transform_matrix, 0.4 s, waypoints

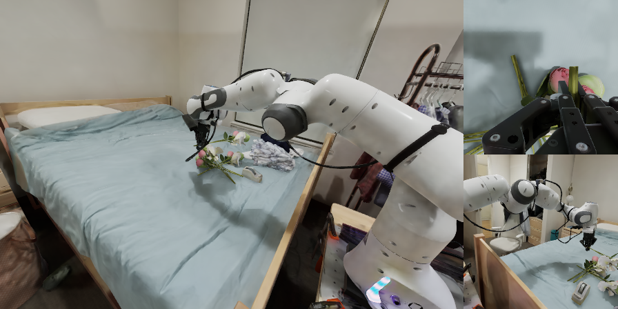R 830 -176 149, 23 -1 -97, 89 -41 21, 9. Camera 192 477 537, 48 -77 -42, -82 -57 10
matrix: 0.397 0.888 0.230 0.830 0.913 -0.407 -0.006 -0.176 0.088 0.213 -0.973 0.149; gripper: 0.009

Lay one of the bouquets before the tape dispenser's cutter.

matrix: 0.391 0.891 0.232 0.829 0.916 -0.401 -0.004 -0.176 0.090 0.214 -0.973 0.151; gripper: 0.000
